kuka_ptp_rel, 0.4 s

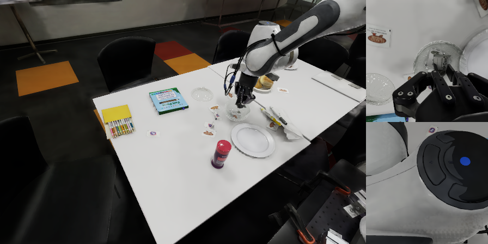R joints -15 37 6 -109 -5 143 -78, 607 -101 75, -3 1 -100, -94 34 3, 26. Camera 256 527 601, 54 -45 -71, -58 -81 7

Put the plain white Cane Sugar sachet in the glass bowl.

PTP_REL {A1 0.22, A2 2.17, A3 -0.27, A4 0.41, A5 -0.07, A6 2.18, A7 0.22}
GRIP(4.9)
